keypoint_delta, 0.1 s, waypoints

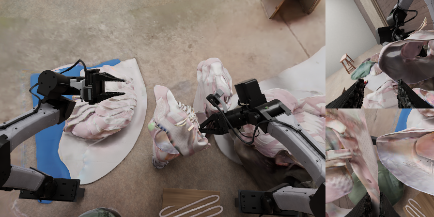R 122 765 222, -88 44 -17, 36 86 37, 11. L -123 651 316, 99 -13 -9, 0 54 -84, 36. Camera 1319, 0 93 36, 100 0 0

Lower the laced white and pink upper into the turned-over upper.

R494492499498485489486467483 L532484499494494485498490471
